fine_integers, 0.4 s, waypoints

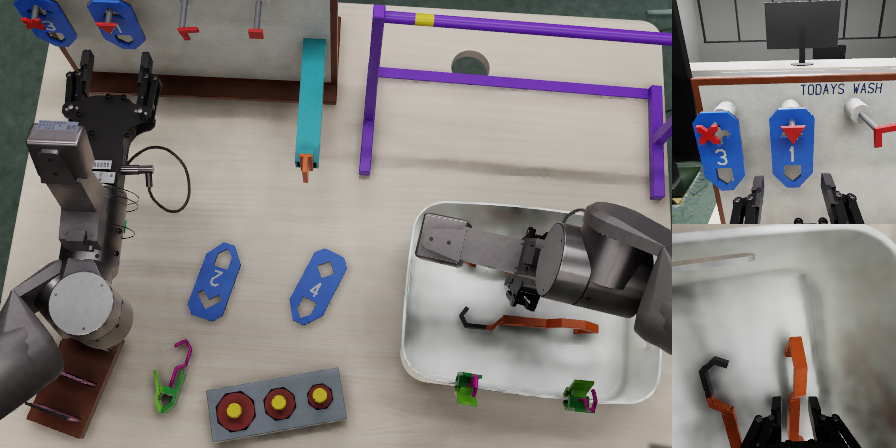R 363 -188 27, 21 5 -98, 96 -21 20, 25. L 512 265 191, 100 2 0, 2 -100 1, 54. Camera 124 9 975, 28 2 -96, 7 -100 0
36283,-18841,2699,23520,19103,3049,2521,51214,26540,19140,-22152,-242,-22176,5385

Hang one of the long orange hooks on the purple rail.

36306,-18850,2667,23479,19078,3108,0,51183,26449,19103,-22186,-214,-22172,5464
